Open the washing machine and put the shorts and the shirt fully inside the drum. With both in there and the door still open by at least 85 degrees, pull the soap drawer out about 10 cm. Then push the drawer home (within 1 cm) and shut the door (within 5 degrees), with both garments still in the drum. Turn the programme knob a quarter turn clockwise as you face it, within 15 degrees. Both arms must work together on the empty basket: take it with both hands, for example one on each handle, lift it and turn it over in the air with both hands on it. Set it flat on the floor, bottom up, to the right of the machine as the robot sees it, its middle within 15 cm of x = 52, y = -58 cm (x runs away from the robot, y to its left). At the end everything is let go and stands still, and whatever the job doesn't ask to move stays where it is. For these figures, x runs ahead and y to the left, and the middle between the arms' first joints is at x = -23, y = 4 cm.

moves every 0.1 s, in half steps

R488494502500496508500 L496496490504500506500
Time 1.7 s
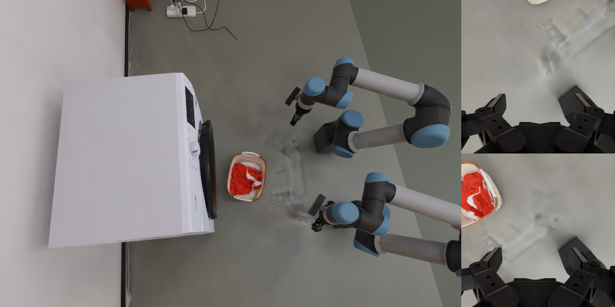C573 R585802393501600498558502581085 L600802270500600500559500581085

R478488505499490514500 L491492478508498512500
R444470512501476536500 L478480447519498529500
R413454519502464556500 L467470419528496543500
R379436526501450578500 L452456380540494566500
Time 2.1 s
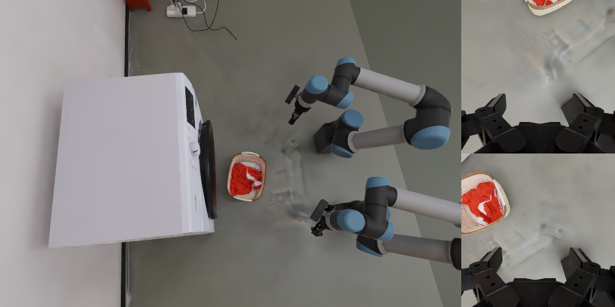C573 R581799394492600497553507585085 L598800267493600505558500581085

R353420531502438596500 L442442350549492582500
R335410534502432608500 L434432325557492594500
R327402536504426614500 L431424311560490602500
R322396537506424618500 L431420301560490606500
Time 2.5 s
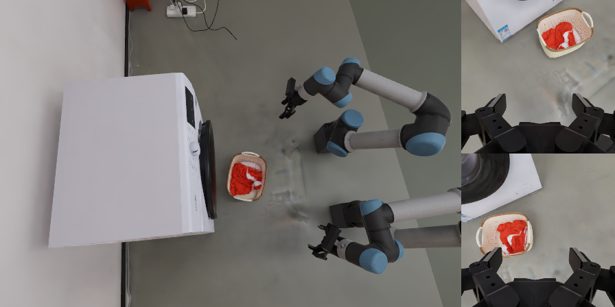C573 R560788398449585488518524595085 L589792247456585528554500584085

R322394537506424620500 L434418295562490608500
R324394537506424620500 L436418293562490608500
R326394538505424622500 L440418292562490608500
R341402536504428614500 L447426308558490600500
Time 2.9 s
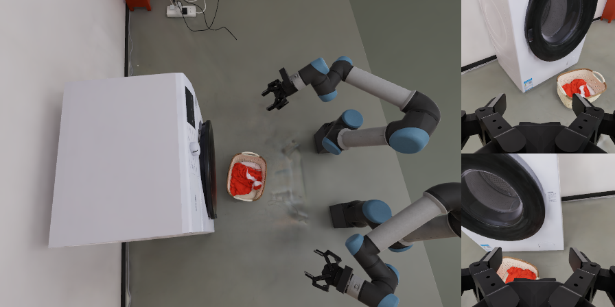C573 R537774403421552468475521595085 L578781223423547543549501587085

R353410533504432606500 L458434332551492588500
R397438524503450578500 L475456375538496565500
R425456517502462558500 L484470405530498551500
R446470512502472542500 L489480428524500541500
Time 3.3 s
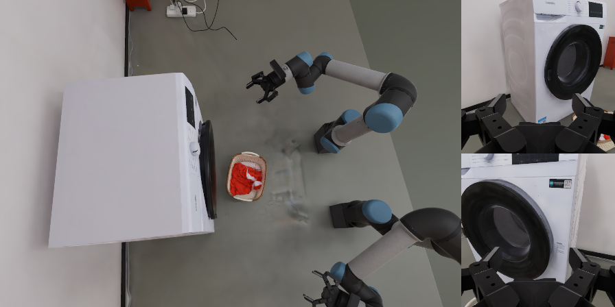C573 R523766405416524451451507587085 L574774207413517545546501589085

R466482509501482528500 L494492454517500527500
R478490507499488518500 L497500472509500516500
R488496504500494510500 L501504486506500508500
R494500504 L500504492
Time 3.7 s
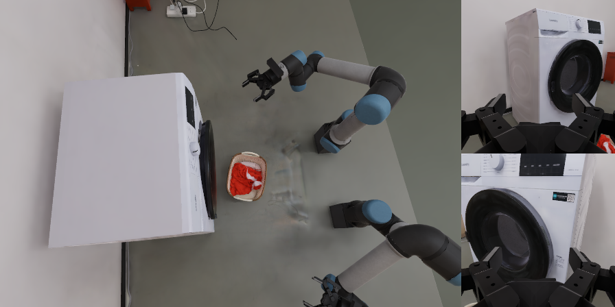C573 R519763406418514444444500583085 L573773202411504546546501589085

R496502502 L500504496
L500504498
hold
hold
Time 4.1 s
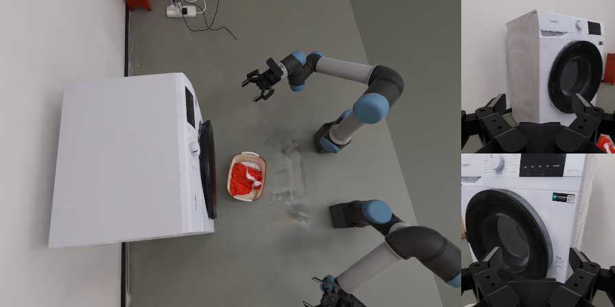C573 R518763406418514444444500583085 L573773202411503546546500589085

hold
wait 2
R488500494504494498500
R477502485508488498500
R441504462522470497500
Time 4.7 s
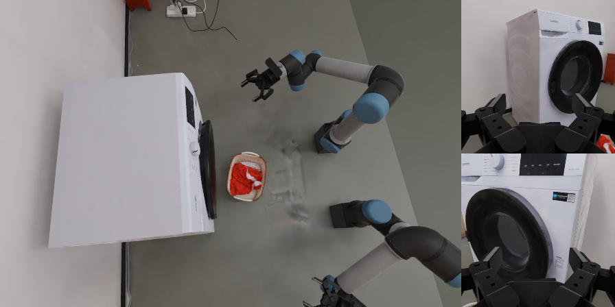C573 R517764406419515443442499581085 L573773201411504546546500589085

R410508439534452495500
R383510424544440494500
R391512422542442494500
R369514405552428494500
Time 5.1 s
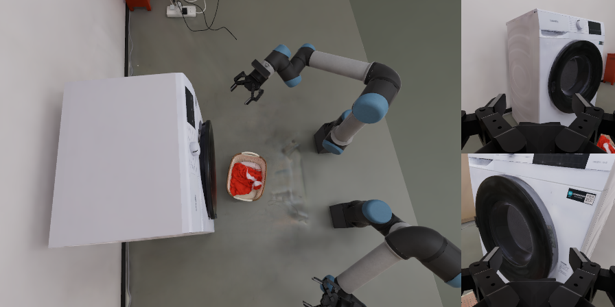C573 R505764400432526432428490568085 L573773202411504546546500589085

R358520391556420492500
R348524380560414492500
R363530375556420492500
R381538371550426494500
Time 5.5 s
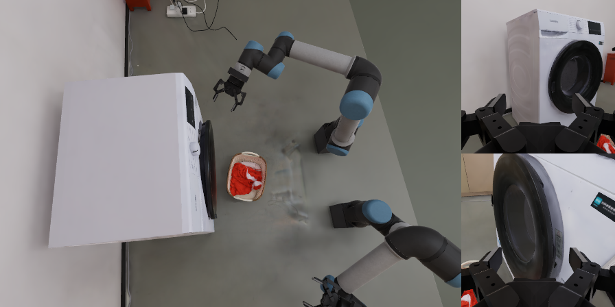C573 R488767389455544423411480540085 L573773202411504546546500589085

R418548379536444495500
R450554388524462497500
R480558401514478499500
R499558412508488498500
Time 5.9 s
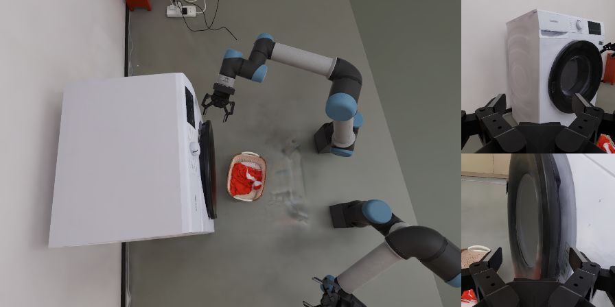C573 R480772376470555422405478521085 L573773202411504546546500589085

R530544435504498500500
R558532454502504500500
R603518470502510500500
R641508477500514500500
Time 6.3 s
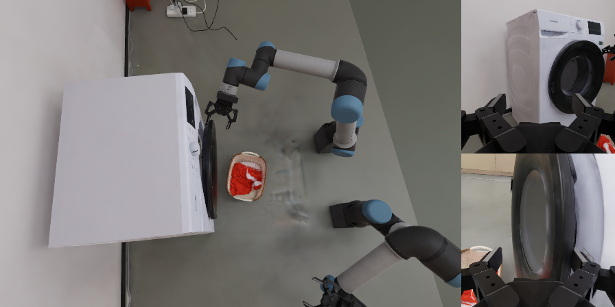C573 R486777370470556423405478521085 L573773202411504546546500589085

R683502473500520500500
R713498466500524500500
R732498449500528500500
R741500433500530500500
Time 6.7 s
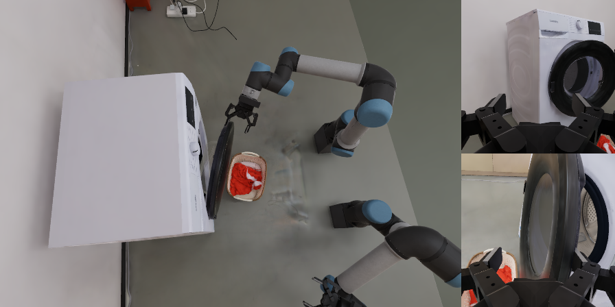C573 R506776366464556425407478528085 L573773202411504546546500589085

R739502413500530500500
R736502397500530500500
R727504376500530500500
R719504360500530500500
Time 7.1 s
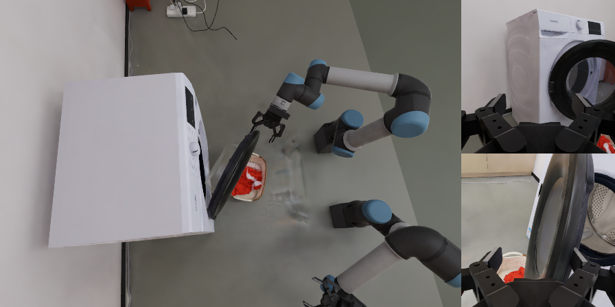C573 R537776354454556431412478541085 L573773202411504546546500589085

R706504342500530500500
R694504329500530500500
R679502313500530502500
R667500302500530502500
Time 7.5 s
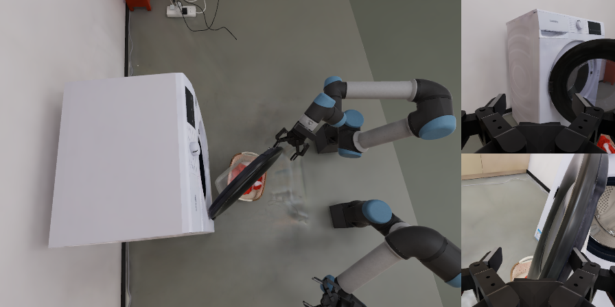C573 R560777334446557438417478552085 L573773202411504546546500589085

R650498289498530502500
R636496281498530502500
R617496270496530502500
R601496262496530502500
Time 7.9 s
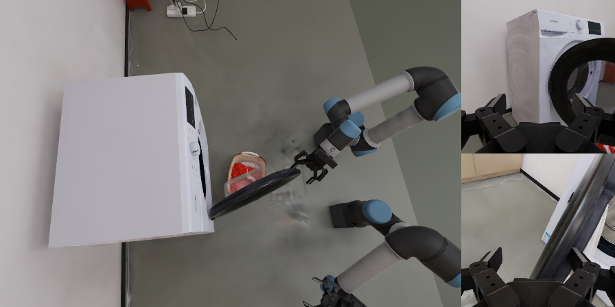C573 R576777308439557446424478562085 L573773202411504546546500589085

R579494253496530502500
R563494246498530502500
R545496252498528502500
R531498259498528502500
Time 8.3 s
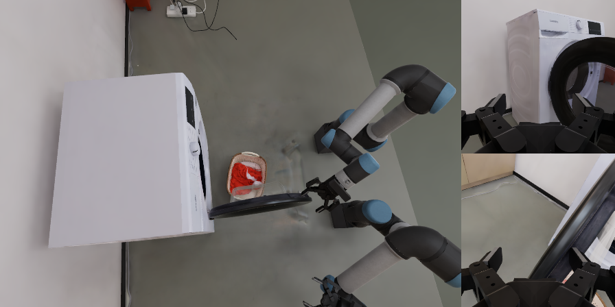C573 R583776279432557453433478571085 L573773202411504546546500589085

R518500297498522502500
R506502330500518502500
R503502376500514502500
R499504412500510502500
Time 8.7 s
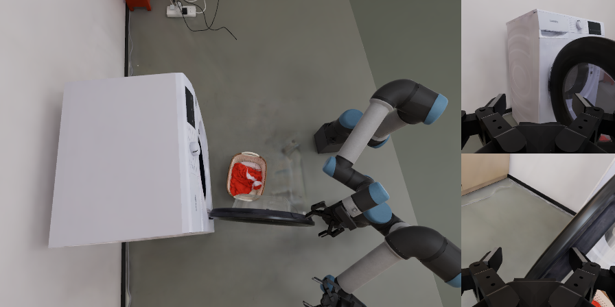C573 R584776259428556459439478576085 L573773202411504546546500589085

R500502446
R501502468
R503502484
R502502490
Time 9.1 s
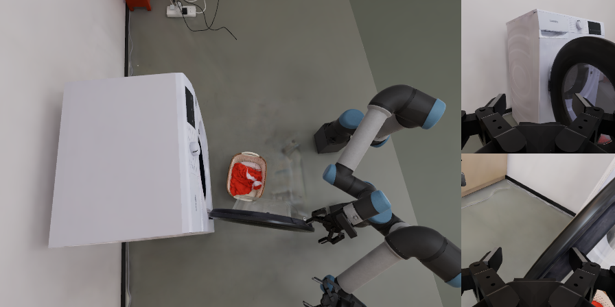C573 R583776253427556461441478578085 L573773202411504546546500589085

R502502494
R502500496
hold
hold
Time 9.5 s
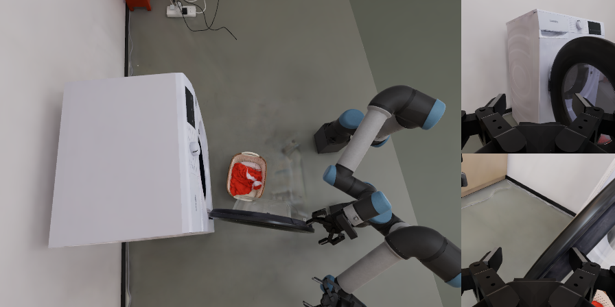C573 R584777252427556461441478578085 L573773202411504546546500589085

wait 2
R506500512
R513498521
R530496549
R545492574
R548494614
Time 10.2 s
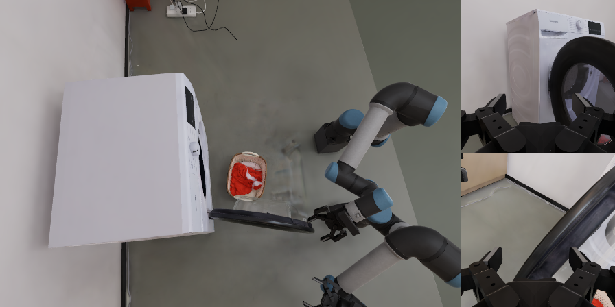C573 R587776256427556461441478578085 L573773202411504546546500589085

R547496646
R520506675500500498500
R493518696500502496500
R461538701498506490500
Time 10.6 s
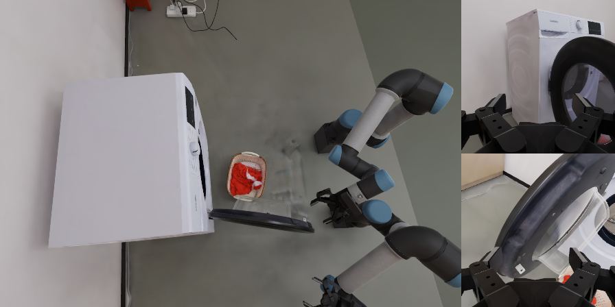C573 R590777275427557461441478578085 L573773202411504546546500589085

R439554700499510486500
R417578687499516480500
R403596675499520474500
R388616660499526466500
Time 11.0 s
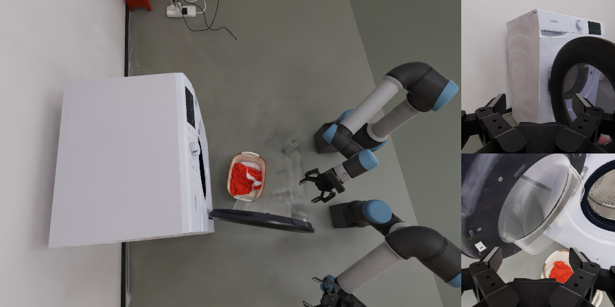C573 R580785298430562464444483581085 L573773202411504546546500589085

R378630650497530460500
R371642641498534456500
R369648635498536454500
R371660627496542454500
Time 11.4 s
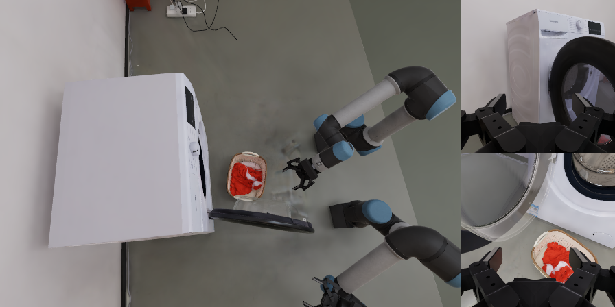C573 R567798312436572471451491587085 L573773202411504546546500589085

R375668619496548454500
R384682610498556454500
R392690600498564454500
R401700590500572456500
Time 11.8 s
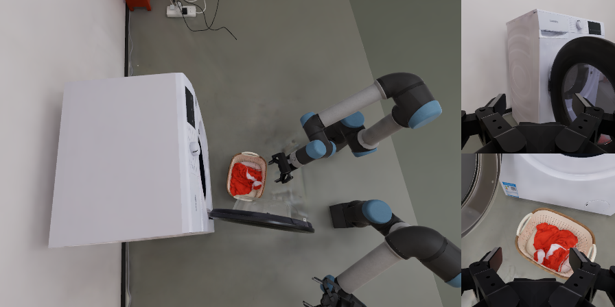C573 R551822327448584484472501596085 L573773202411504546546500589085

R407706583500578456500
R415712573501578460500
R421712567501578462500
R432710558503570466500
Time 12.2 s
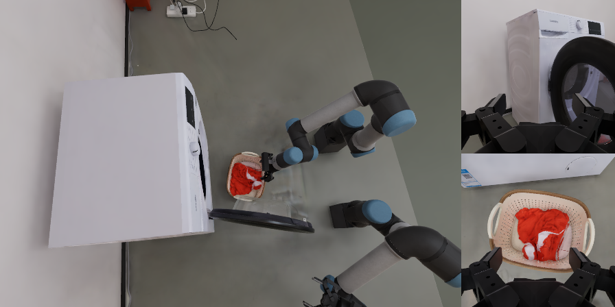C573 R540847335461592499504503600085 L573773202411504546546500589085

R442706550503562470500
R454688540503548476500
R467672531501536482500
R477634523500524490500
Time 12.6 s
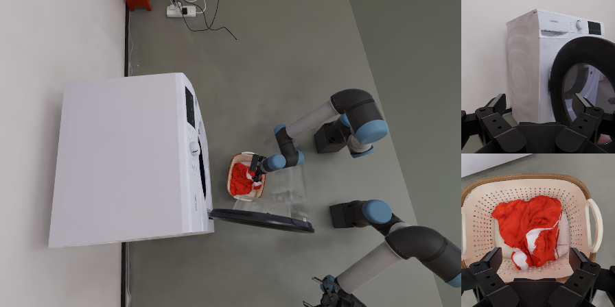C573 R535870340472596507525500597085 L573773202411504546546500589085

R485602515500514494500
R492564512500508498500
R496538508
R496520506
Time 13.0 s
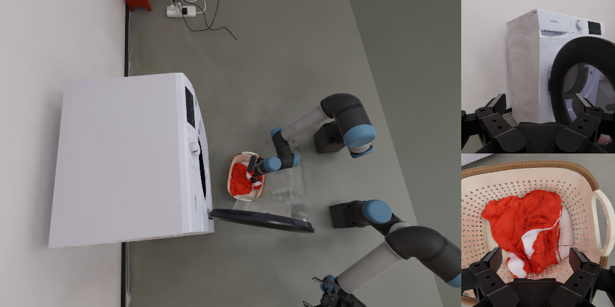C573 R534879341474596508529500596085 L573773202411504546546500589085

R498510506
R498504506
R498502506
R498502506
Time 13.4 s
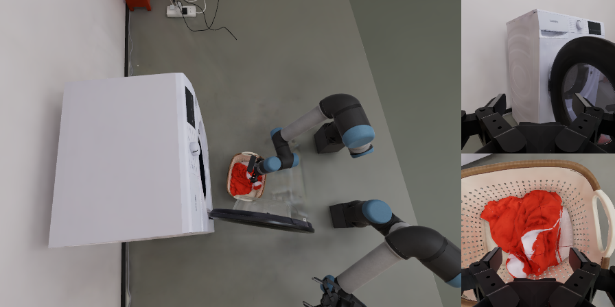C573 R533880341474596508530500595085 L573773202411504546546500589085

R500502504
hold
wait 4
R500510498500500496500
R498518498498500494500
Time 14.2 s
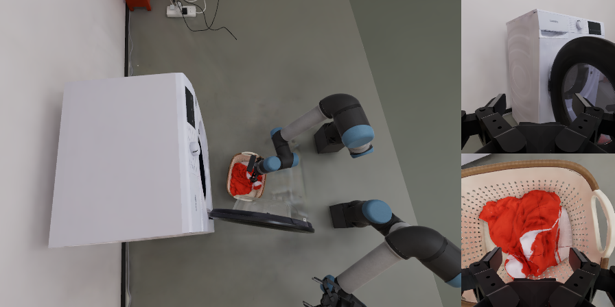C573 R533880342474596508530500595085 L573773202411504546546500589085

R492546498496498488500
R488572496495498482500
R484598495493498480500
R484620493493498478500
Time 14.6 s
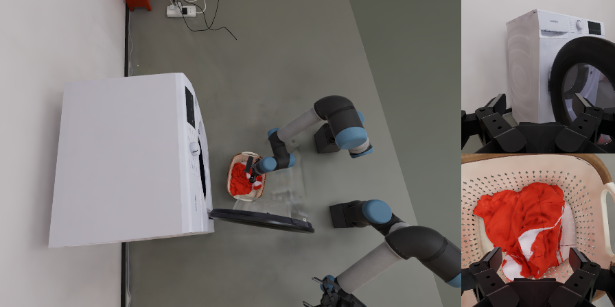C573 R533888341481598507530499595085 L573773202411504546546500589085

R486628495495498482500
R488630496494498488500
R492618498496498492500
R494604498
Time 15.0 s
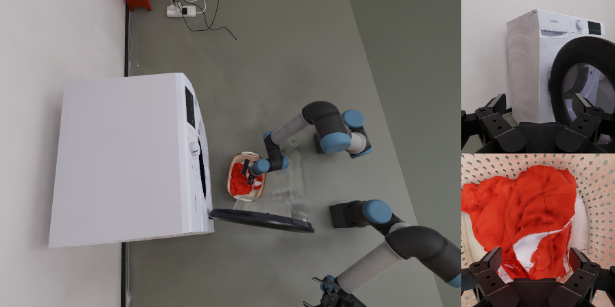C573 R532903341487599504529500596085 L573773202411504546546500589085

R494582498
R494562498
R494542498
R494528498
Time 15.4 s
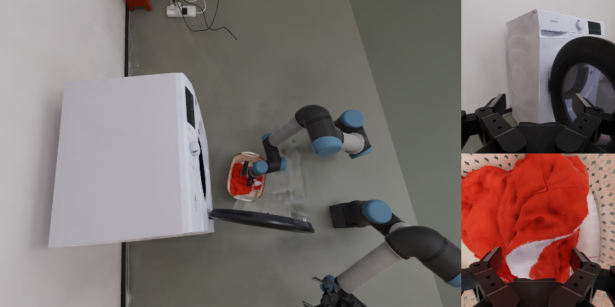C573 R532911341488599504529500596085 L573773202411504546546500589085

R496516498
R496508498
R496504498500500502460
R496502498500500500460
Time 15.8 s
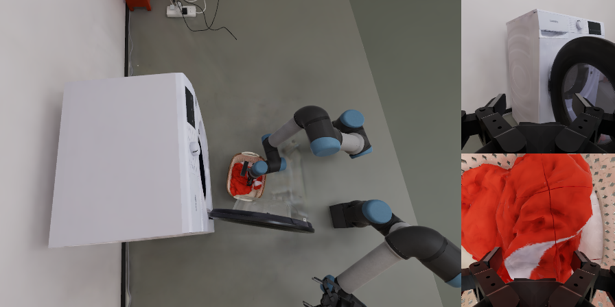C573 R531913341487599504529500596085 L573773202411504546546500589085

R498502498500500500460
R498500498
R500500500500500500460
R502502500500500500460
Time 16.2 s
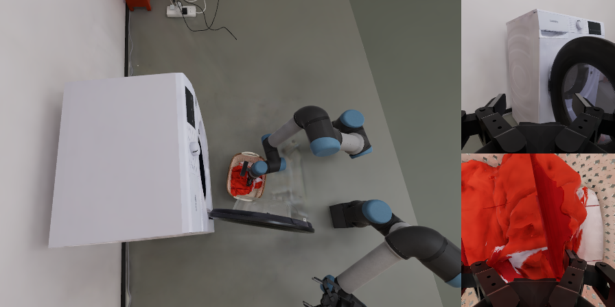C573 R531913341487599504529500596064 L573773202411504546546500589085

R500500500500500500460
R500500500500500500460
R500500500500500500460
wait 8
R500488500
R500476500
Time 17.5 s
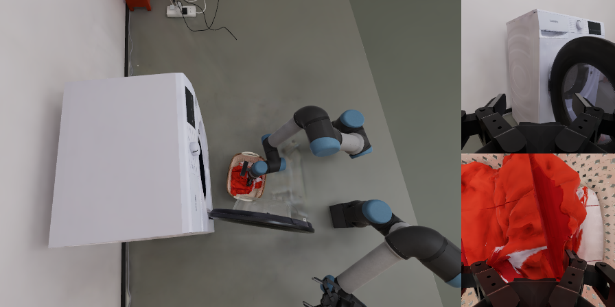C573 R531913341487599504529500596064 L573773202411504546546500589085

R500440500
R500406500
R500366500
R500336500
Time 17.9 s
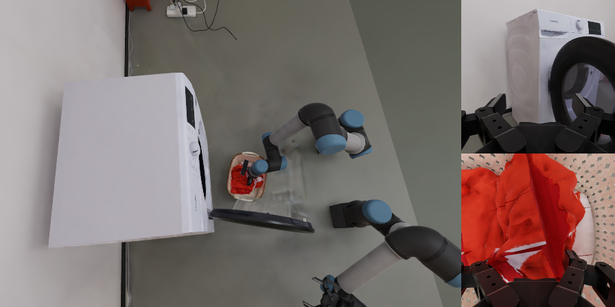C573 R531904341488599504529500596064 L573773202411504546546500589085

R498310498500494506490
R498296498500488510490
R498282498501476518490
R498274498501468524490
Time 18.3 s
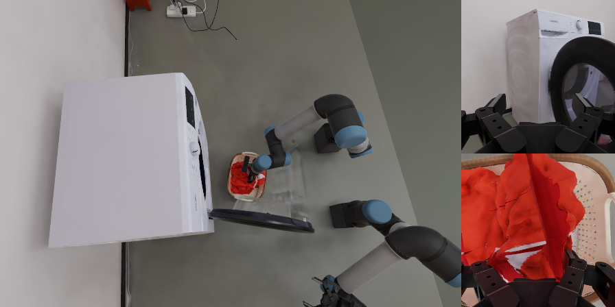C573 R530881341484599503525501597064 L573773202411504546546500589085

R496264496503454534490
R494258496503446540490
R478260495502442546490
R466264495502444550490
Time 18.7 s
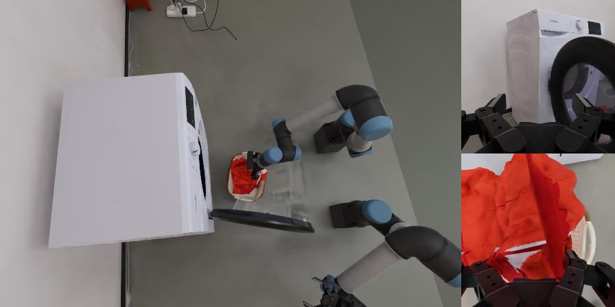C573 R529853340469595499504502600064 L573773202411504546546500589085

R436276496502452552490
R410288497502462552490
R374308497500476550490
R344322498498488550490
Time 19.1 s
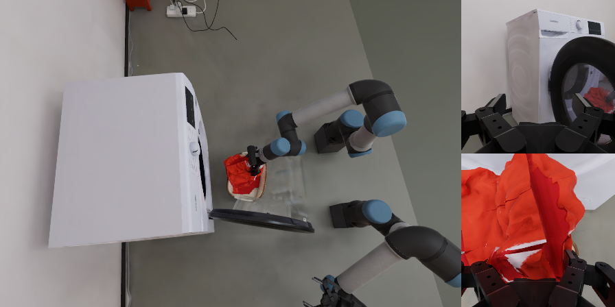C573 R519829340451587493487501599064 L573773202411504546546500589085

R316348495496496548490
R296368494494502546490
R282402490494504544490
R272426486494504542490
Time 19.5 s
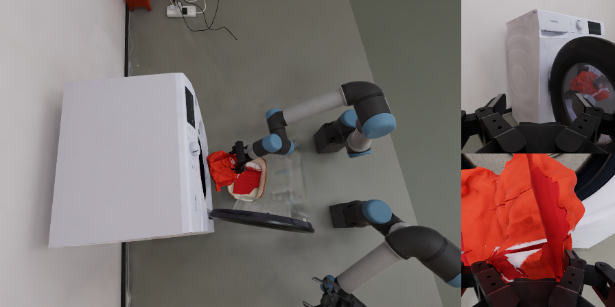C573 R499815339437577491486500599064 L573773202411504546546500589085

R267462479494504542490
R261488475494502544490
R261516471494502544490
R263536469494502544490
